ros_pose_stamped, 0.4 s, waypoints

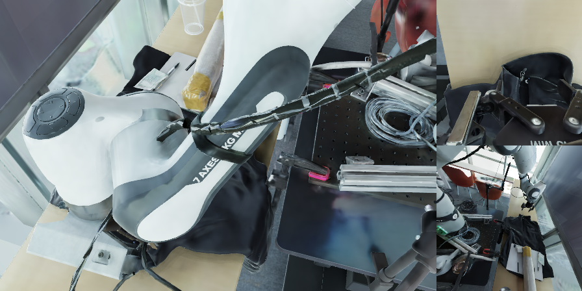R 575 399 120, -1 0 -100, 100 6 -1, 88. Camera 336 586 749, 19 -56 -81, -95 -32 0
pose: {position: {x: 0.5748, y: 0.3985, z: 0.1197}, orientation: {x: -0.686, y: -0.727, z: 0.003, w: 0.004}}
gripper: {position: 0.0875}

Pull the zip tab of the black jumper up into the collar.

finished: true
